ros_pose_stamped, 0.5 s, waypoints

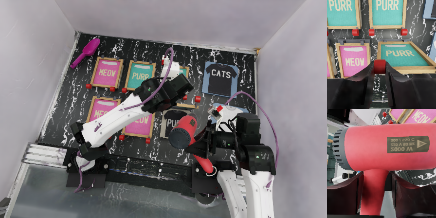R 98 -143 260, 14 94 -30, 52 -33 -79, 54. L 293 -51 227, 61 -5 -79, -8 -100 0, 20. Camera 38 -43 856, 30 0 -95, 4 -100 1
right_pose: {position: {x: 0.0977, y: -0.1429, z: 0.2598}, orientation: {x: -0.786, y: -0.177, z: -0.215, w: 0.552}}
right_gripper: {position: 0.0537}
left_pose: {position: {x: 0.2933, y: -0.0514, z: 0.2267}, orientation: {x: 0.946, y: -0.038, z: 0.323, w: 0.013}}
left_gripper: {position: 0.0200}

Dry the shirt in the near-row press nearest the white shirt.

right_pose: {position: {x: 0.1280, y: -0.1931, z: 0.2866}, orientation: {x: -0.843, y: -0.056, z: -0.280, w: 0.456}}
right_gripper: {position: 0.0345}
left_pose: {position: {x: 0.2933, y: -0.0514, z: 0.2267}, orientation: {x: 0.946, y: -0.039, z: 0.321, w: 0.011}}
left_gripper: {position: 0.0170}
